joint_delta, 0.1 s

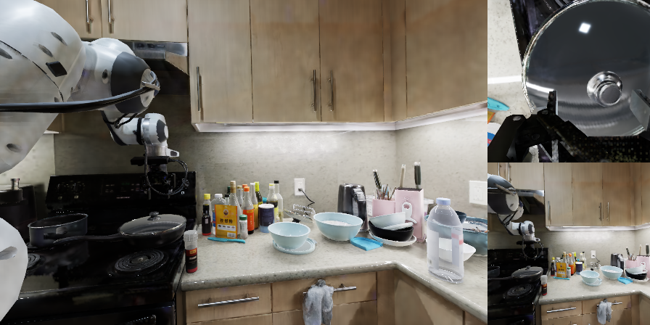R joints 16 32 18 -76 -11 109 11, 630 350 245, 1 -1 -100, -42 91 -1, 75. Camera 2 -290 396, 93 37 -1, 37 -93 -3

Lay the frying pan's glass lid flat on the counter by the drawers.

R528561501595492464509501
